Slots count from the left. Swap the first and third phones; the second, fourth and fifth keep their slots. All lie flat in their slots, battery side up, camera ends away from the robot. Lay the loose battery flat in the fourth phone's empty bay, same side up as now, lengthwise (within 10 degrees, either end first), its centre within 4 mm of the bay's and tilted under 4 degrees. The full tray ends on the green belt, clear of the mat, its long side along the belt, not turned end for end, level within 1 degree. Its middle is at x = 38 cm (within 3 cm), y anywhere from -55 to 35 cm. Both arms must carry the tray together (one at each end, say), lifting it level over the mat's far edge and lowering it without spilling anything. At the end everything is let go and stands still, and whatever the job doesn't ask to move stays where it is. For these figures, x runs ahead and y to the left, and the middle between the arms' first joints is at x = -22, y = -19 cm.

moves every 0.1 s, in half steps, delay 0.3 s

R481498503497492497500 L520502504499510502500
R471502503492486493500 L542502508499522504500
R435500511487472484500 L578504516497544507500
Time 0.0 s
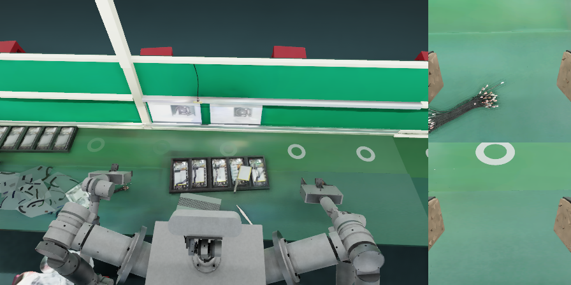C556 R609775380505563578600499494078e601750233 L387772389505582557600498494078e376767276

R408500515481460477500 L608506521496560511500
R393500520480454475500 L623504521495568513500
R387502524478450474500 L631504522495572513500
R381500524478450474500 L634504519495570513500
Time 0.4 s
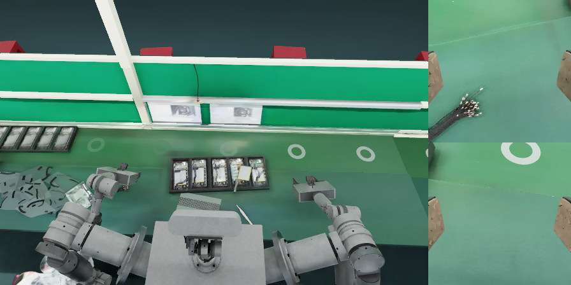C556 R596775381497568573599490512078e607755242 L400773390515584552596502470078e373767283

R378496525480450475500 L637504518495570513500
R374498525480450475500 L640504515495572513500
R370498524480452475500 L642504511497572514500
R365500520480452475500 L634506504497566512500
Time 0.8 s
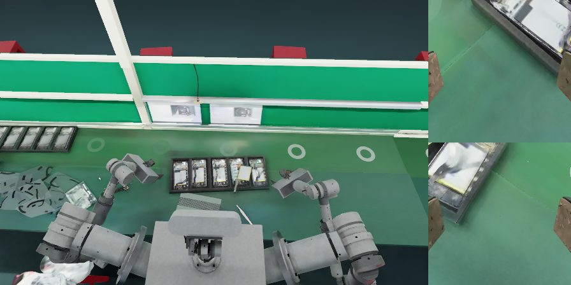C556 R570775385487581557582477552078e613766277 L429776393531589535566507425078e371767307

R363502519479450477500 L625508500496560509500
R364504517479450477500 L584516501497540507500
R364504513478452474500 L546520503499520504500
R369508510480454475500 L516518504499508502500
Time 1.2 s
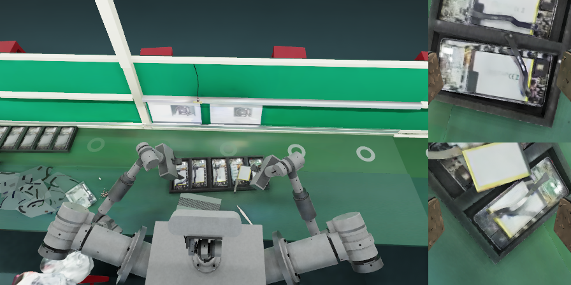C556 R541776388486592537550474583078e601766314 L458778395535593514519508402078e379763331

R373510510481454477500 L499512504
R409518507485468483500 L497508503
R440522504491482490500
R476524501495494496500
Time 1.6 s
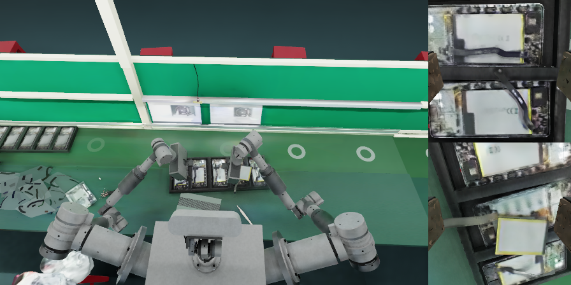C556 R512778391494598518510483598078e581756338 L466783395534594507505506400078e384760338

R498520499
R504514500
R504508501e494506489
R504506501e493506491
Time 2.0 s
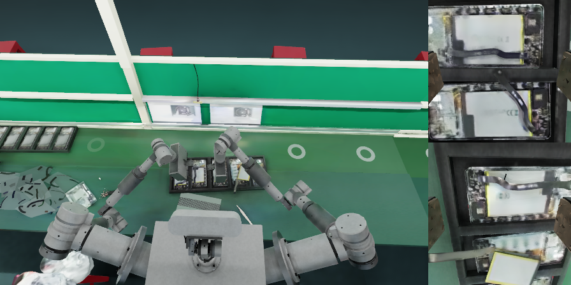C556 R501782391499599512495488599078e571750344 L467783394534594507504506400078e384761338

R503504499
R503504499
R502504501
hold
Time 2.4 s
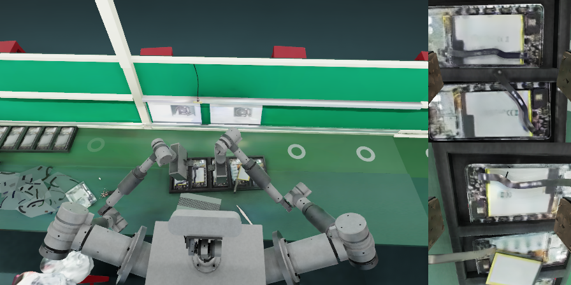C556 R502783391499599512495488599078e571751343 L467783394534594507504506400078e384761338

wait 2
R504508501 L500506500
R505514504 L499514502
R507522505 L501524503
R507528505 L500532504500502500500
R507530505 L500536504
R507528505499502497500 L500538504
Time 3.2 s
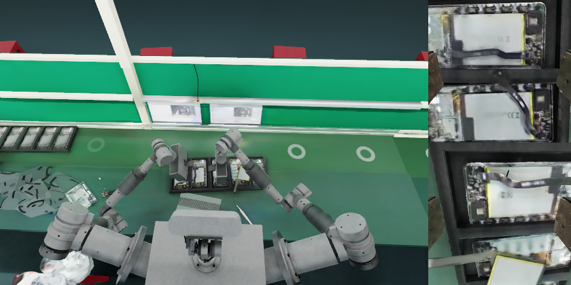C556 R502785392499599511496489599078e571752342 L467785395534594507504506400078e384761337

R503524503e493508484 L501532503
R500520500e494510483 L499526502
R499514497 L500518500
R498510499 L501512498
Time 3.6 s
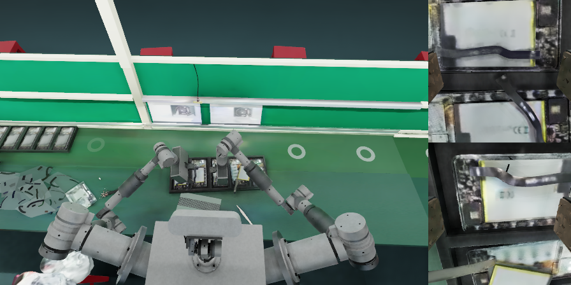C556 R504791393500599511497489599078e573753340 L467792396534594507503507400078e383762335

R498504499 L502508501
R497500497 L502504501
hold
hold
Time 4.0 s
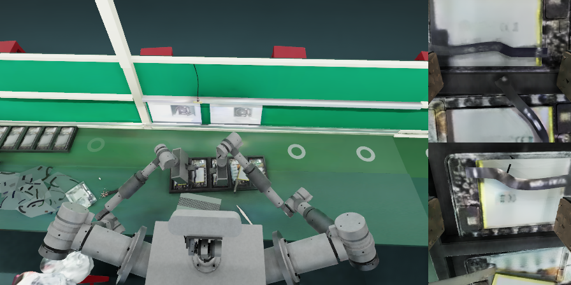C556 R504794393500599511497489599078e572755338 L467796396534594507503506400078e382762333

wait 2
R503504503 L500502500
R505510504499498502500
R504512501
R502512501
R499508497
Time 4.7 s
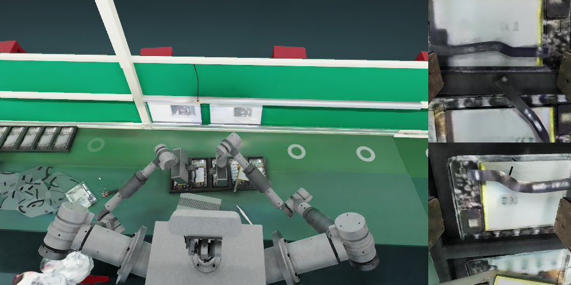C556 R503794393500599511497489599078e572755338 L467796396534594507503506400078e382762333

R498506495
R498506495
R498506495
R500508500502498501500
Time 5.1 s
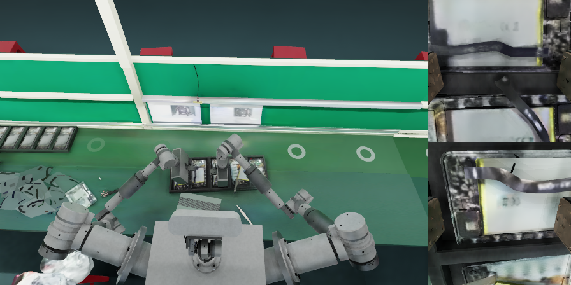C556 R504797393499599511496489599078e573756337 L467796396534594507503506400078e382762333

R503512503
R501508509
R499502514500496500500
R499498513
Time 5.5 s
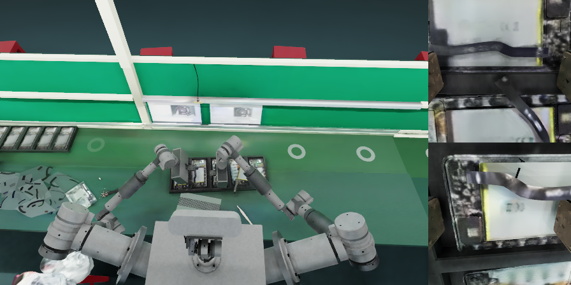C556 R503798392499599511496488599078e573756336 L467796396534594507503507400078e382762333

R499498513
R499500508
hold
hold
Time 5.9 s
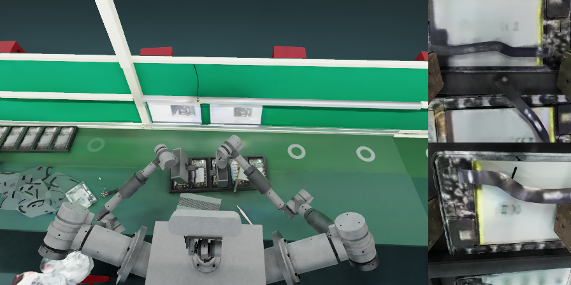C556 R503799394499599510494490599078e573756337 L467796396534594507503507400078e382762333

hold
R499496502
R500492500
R501488503
R501484503
R497478503
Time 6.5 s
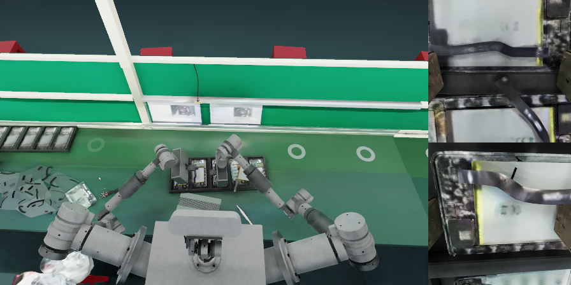C556 R503799394499599510494490599078e573755338 L467796396534594507503507400078e382762333

R492474503501502498500
R488474504501508498500
R486478503502514501500
R482484502502518501500e469496492
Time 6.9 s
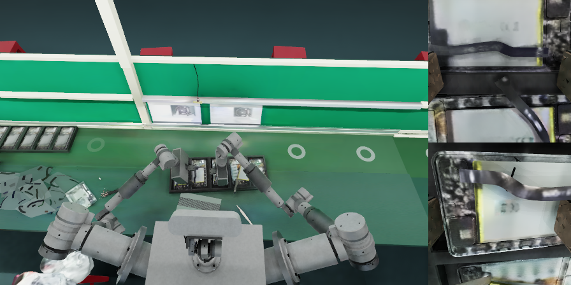C556 R503795394499599510494490599078e572754339 L467796396534594507503507400078e382762333

R478490500500520500500e463494490
R475498499500520500500
R476506501502518501500
R482514497502514501500
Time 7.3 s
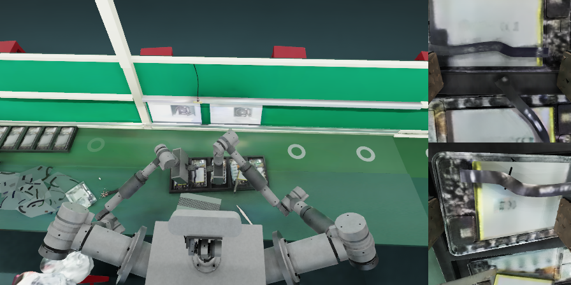C556 R500791394501599510505490599078e567753339 L467796396534594507503507400078e382762333

R490520494500512500500 L500500500
R495514491 L497484503
R499504491 L493470508499502502500
R502498490 L471476523491502516500
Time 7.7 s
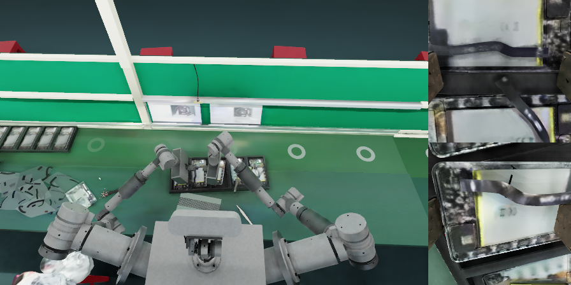C556 R495793393502599511517489598079e562752337 L467796396534594507503507400078e382762334

R504496489 L452484539486500529500
R513500488 L448484550485500533500
R520504488 L444484553482502536500
R514508493 L455492542486502529500
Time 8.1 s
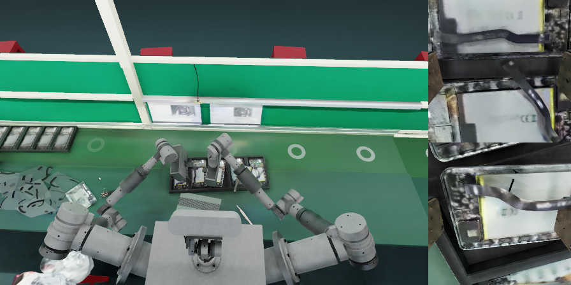C556 R495793392502599511519489598079e562753336 L462793399526597502502502400078e384759341

R505510498 L470498531490500520500
R503512499 L486510514494500509500
R502512501 L499520502
R502510501 L501516498
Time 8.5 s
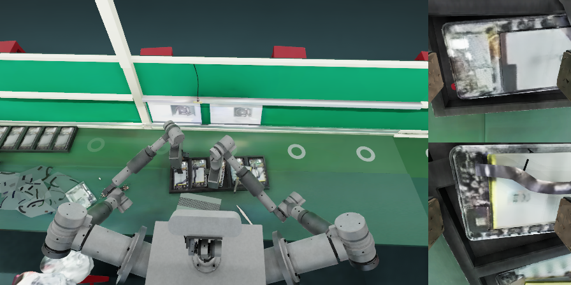C556 R498794390502599511519489597079e564755334 L452791408503600491502491400078e389749356

R500506500 L503506499
hold
hold
hold
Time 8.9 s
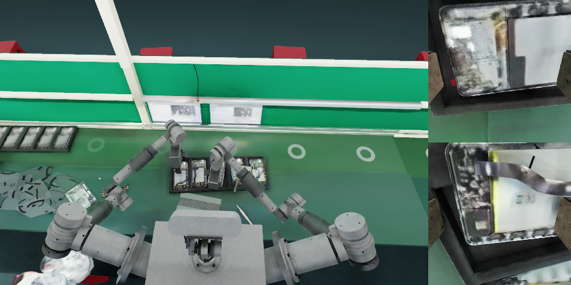C556 R498796389502599511519489597079e565755333 L450794409500599489503489401078e389748357

hold
R500502500 L500506500
R500504500 L501510498
L501512498499498502500
L500512500
L501508503
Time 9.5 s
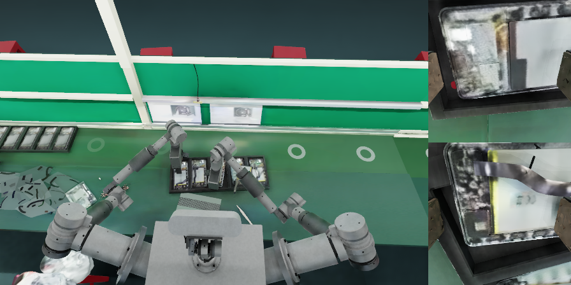C556 R498797390502599511519489597079e565756333 L450795409501599489502489401078e390748357

L502504507
L502504505
L500506504
L502508501
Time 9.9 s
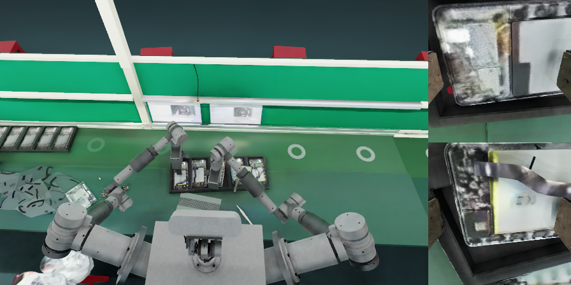C556 R498797390502599511519489598079e565756333 L450797409500599489503489401078e390748357

L501510496502498501500
L500508494503494499500
L502506490501492498500
L500504489
